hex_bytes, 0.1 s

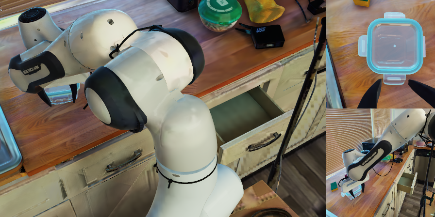R -308 964 779, 1 100 -2, 98 -1 19, 65. Camera 1212, 0 79 61, 100 0 0

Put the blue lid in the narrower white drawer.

8047FE7FA800800800312
